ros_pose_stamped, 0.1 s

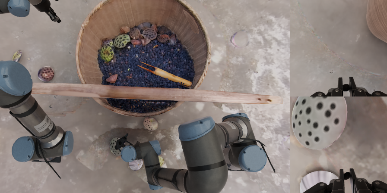R -5 39 69, 0 0 -100, 80 -59 0, 13. L 709 480 377, 1 -14 -99, -82 -57 7, 14. Camera 61 -68 1307, 23 4 -97, 4 -100 -3
right_pose: {position: {x: -0.0050, y: 0.0390, z: 0.0691}, orientation: {x: -0.893, y: -0.451, z: -0.001, w: 0.001}}
right_gripper: {position: 0.0131}
left_pose: {position: {x: 0.7087, y: 0.4799, z: 0.3774}, orientation: {x: 0.885, y: -0.460, z: 0.035, w: 0.058}}
left_gripper: {position: 0.0138}

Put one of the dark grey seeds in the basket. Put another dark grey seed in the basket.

right_pose: {position: {x: -0.0050, y: 0.0388, z: 0.0690}, orientation: {x: -0.893, y: -0.451, z: -0.001, w: 0.001}}
right_gripper: {position: 0.0000}
left_pose: {position: {x: 0.6816, y: 0.3926, z: 0.4498}, orientation: {x: 0.887, y: -0.461, z: 0.024, w: 0.036}}
left_gripper: {position: 0.0000}
